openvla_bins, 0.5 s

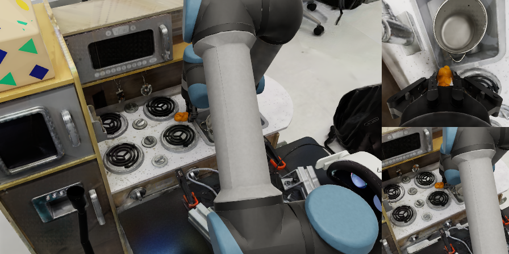R -3 -46 1303, -6 60 80, 16 80 -59, 34. Camera 923, 0 -70 -71

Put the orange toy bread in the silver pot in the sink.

153 104 96 122 130 126 0
